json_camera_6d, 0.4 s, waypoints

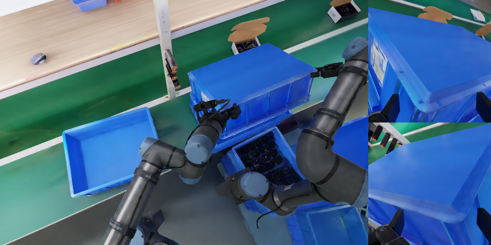R 540 -210 900, -78 3 63, 57 -38 73, 88. L 161 -57 846, 40 -46 80, 82 -20 -53, 88. Camera 1270, 0 -32 -95
{"right": {"position": [0.540, -0.210, 0.900], "rotation": [-0.261, -0.923, -0.282, 0.572, -0.383, 0.725], "gripper": 0.088}, "left": {"position": [0.161, -0.057, 0.846], "rotation": [-0.402, -0.867, -0.296, 0.825, -0.202, -0.528], "gripper": 0.088}}

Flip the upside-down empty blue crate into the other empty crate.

{"right": {"position": [0.532, -0.235, 0.876], "rotation": [-0.256, -0.911, -0.323, 0.559, -0.412, 0.719], "gripper": 0.088}, "left": {"position": [0.155, -0.082, 0.822], "rotation": [-0.386, -0.857, -0.342, 0.837, -0.169, -0.521], "gripper": 0.088}}
